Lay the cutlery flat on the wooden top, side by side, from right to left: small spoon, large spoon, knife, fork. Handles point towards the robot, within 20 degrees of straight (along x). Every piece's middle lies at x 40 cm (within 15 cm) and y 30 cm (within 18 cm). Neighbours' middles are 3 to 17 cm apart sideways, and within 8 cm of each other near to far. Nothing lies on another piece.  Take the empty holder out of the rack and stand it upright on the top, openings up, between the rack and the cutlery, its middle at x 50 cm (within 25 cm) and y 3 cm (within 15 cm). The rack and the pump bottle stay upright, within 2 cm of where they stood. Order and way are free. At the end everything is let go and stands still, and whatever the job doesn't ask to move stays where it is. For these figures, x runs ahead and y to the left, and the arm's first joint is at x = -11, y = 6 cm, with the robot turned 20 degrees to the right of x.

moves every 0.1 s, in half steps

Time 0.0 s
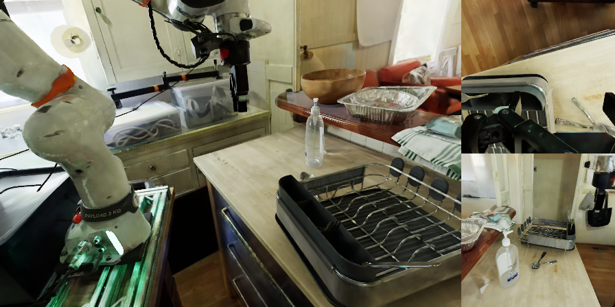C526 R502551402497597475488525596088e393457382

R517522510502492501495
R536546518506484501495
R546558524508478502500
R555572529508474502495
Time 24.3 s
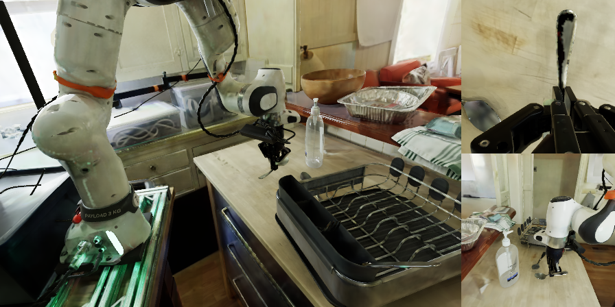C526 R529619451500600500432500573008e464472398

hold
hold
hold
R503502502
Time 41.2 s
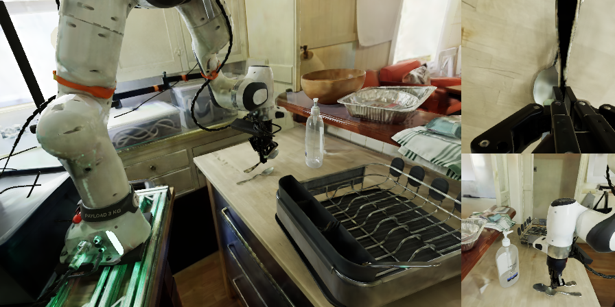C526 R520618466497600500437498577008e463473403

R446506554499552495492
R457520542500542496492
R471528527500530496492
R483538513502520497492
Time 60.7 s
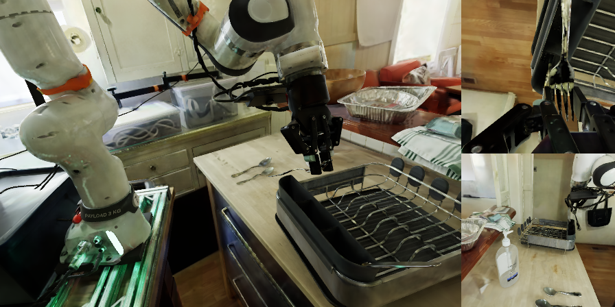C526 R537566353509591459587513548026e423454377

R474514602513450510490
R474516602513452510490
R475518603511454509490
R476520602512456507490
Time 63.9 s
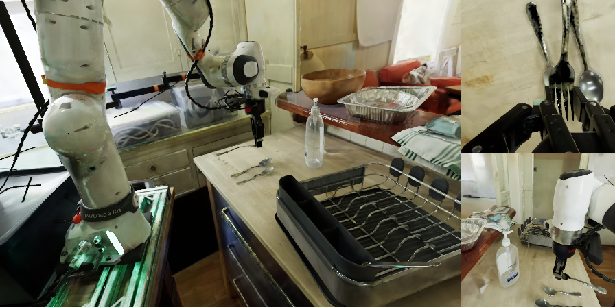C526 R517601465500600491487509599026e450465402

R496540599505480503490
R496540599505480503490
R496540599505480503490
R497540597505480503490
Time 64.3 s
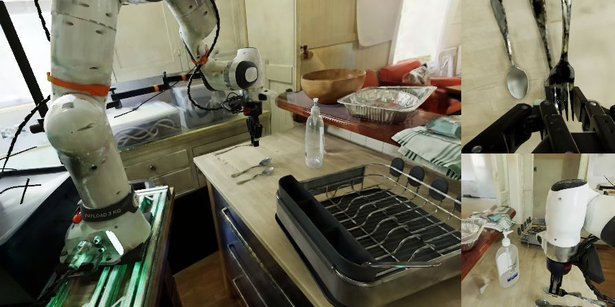C526 R515606480498600495477505597026e456470408

R498538596504480505490
R496538595502478504490
R496538595502478504490
R497538593501478505490
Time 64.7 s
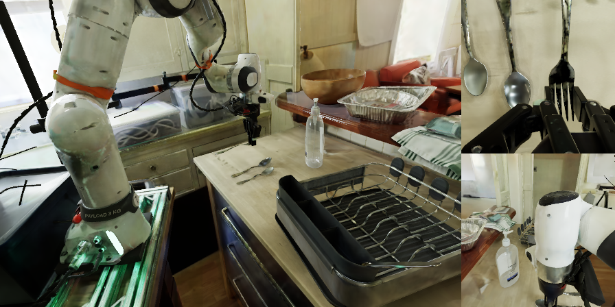C526 R513611494495600498466501594026e461477414

R497548586501482503490
R500554576499484502490
R501548554498488499490
R505550535497492498490
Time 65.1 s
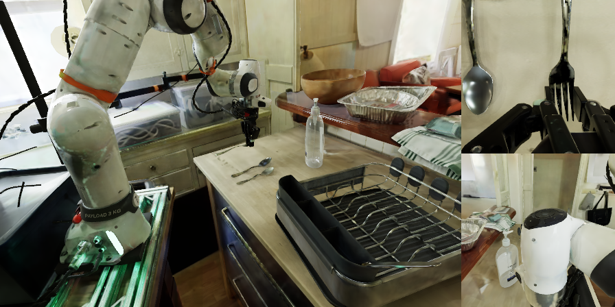C526 R511617504492600499460497592026e465485420

R507548520496494495490
R509546512496496495490
R511542509497496494490
R512532507497498494490
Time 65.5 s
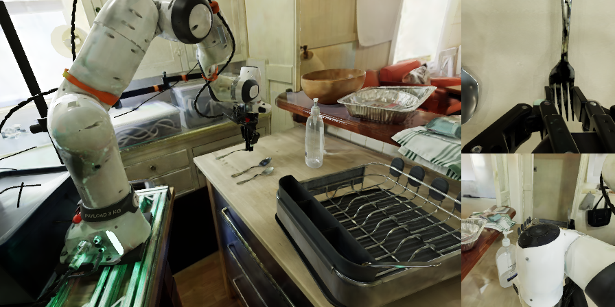C526 R510624506490599498459497591026e468490422

R513528505498498492490
R513524505498498492490
R513524505497498489490
R513524505497498489490
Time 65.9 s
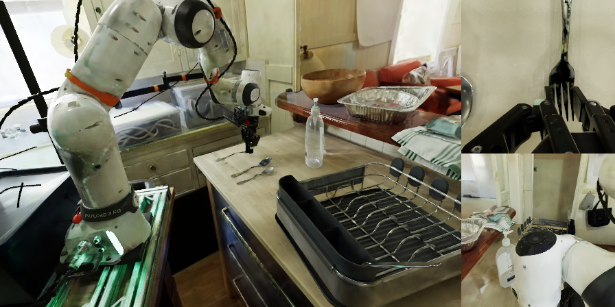C526 R510627507489599498459497591026e469492423

R513520505497498489490
R513518505499498490490
R514516503500498488490
R515514502500498488516
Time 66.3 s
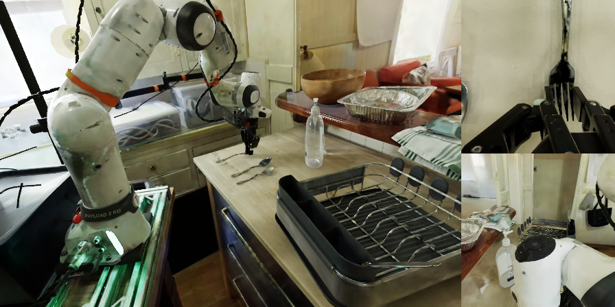C526 R510629507489599498458497591026e469493424

R515510502500498488516
R513508501499500490516
R513506501499500490509
R513506501499500490500
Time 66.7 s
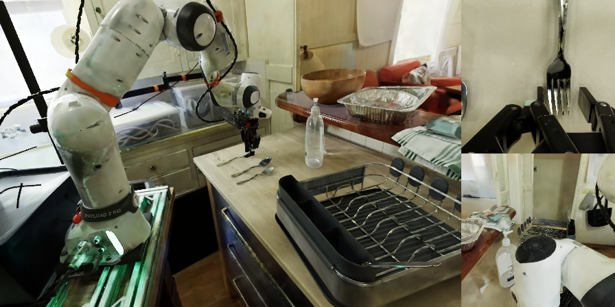C526 R510629507490599498458498591042e469494425

R512506500499500490500
R506504501499500495500
hold
hold
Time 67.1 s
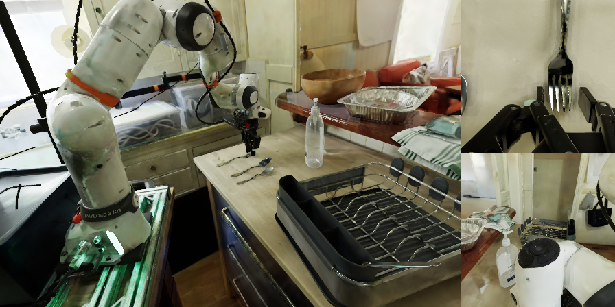C526 R511630508493600497457500590042e468494426

hold
hold
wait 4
R499466497
R500432496500502500500
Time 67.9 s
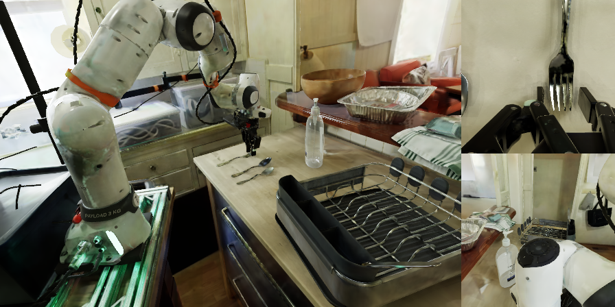C526 R512629508494600498458500591042e468493425

R505398464498508496500
R505374427497514494500
R503366386493520492500
R491400396493516496500
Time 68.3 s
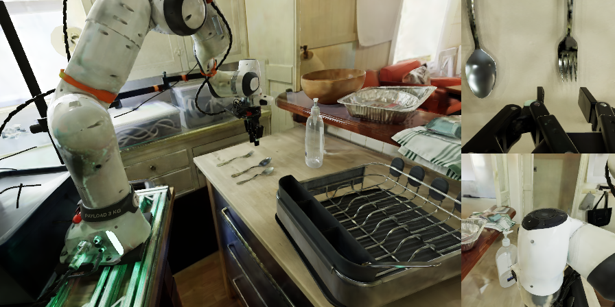C526 R517614503499600498463501593042e464484420

R488406380493520496500
R486408372491522495500
R491398359492526493500
R493388351493528492500
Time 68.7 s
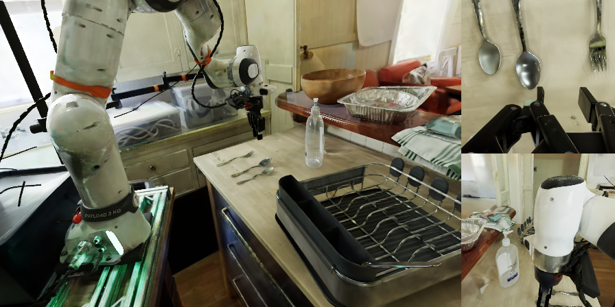C526 R520602489505600496473505596042e457473411

R484412383496520495500
R482412383496522495500
R480414382494522494500
R484408371494526494500
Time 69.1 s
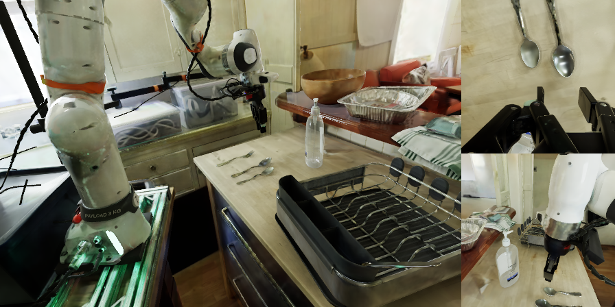C526 R523589474510599493484508598042e447464402

R486416372494524494500
R486426376494524494500
R483440384496522495500
R484456387496522495500
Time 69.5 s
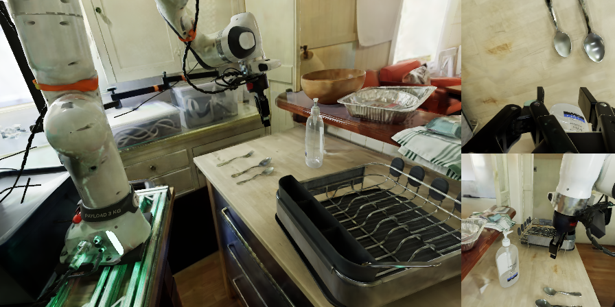C526 R525579459514599490496510599042e437458394

R487468386495522493500
R490476386495522493500
R492486385493522492500
R495492384494520490500
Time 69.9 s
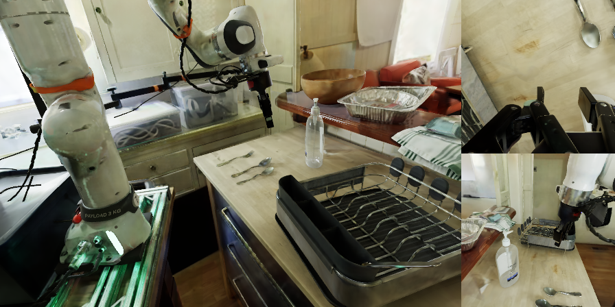C526 R527575444516598486508512599042e431456389

R497498388495520488500
R499500389495520488500
R498502391495520488500
R500502392497520489500
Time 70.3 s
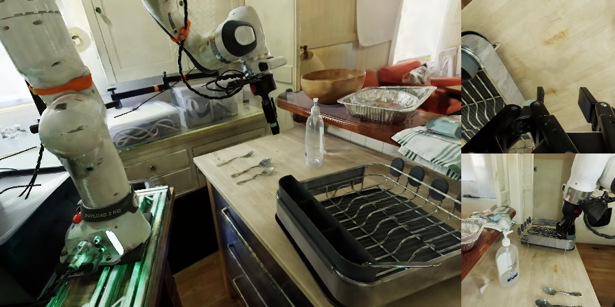C526 R530576429520596482520514597042e427455386

R501502394498520487500
R502502393498520487500
R501502394496520486500
R501502394495520488500
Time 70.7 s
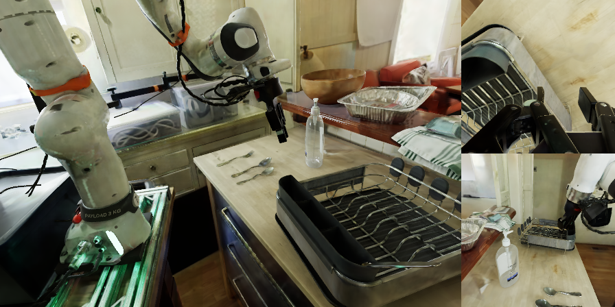C526 R533576414524595478531514594042e425454383

R500502396495520488500
R499502398497520489500
R501502397498520487500
R501502397498520487500
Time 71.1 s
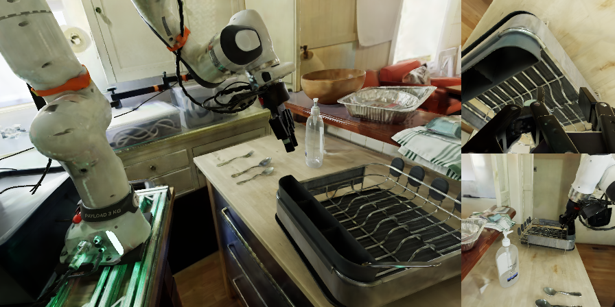C526 R535577399527593473542514590042e424454381

R501502397498520487500
R500502399497520489500
R500502399497520489500
R501502402495520488500
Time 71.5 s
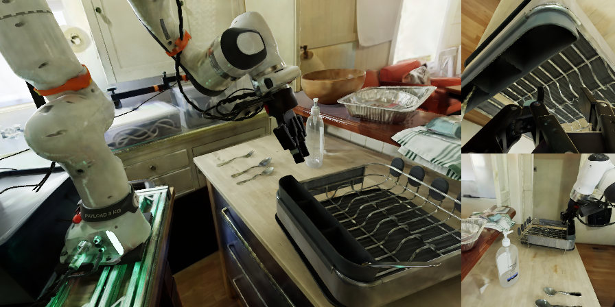C526 R538577384529590468552513584042e424454380

R501504402495520488505
R503506403497520489505
R503508403497520489500
R506510402499520490500
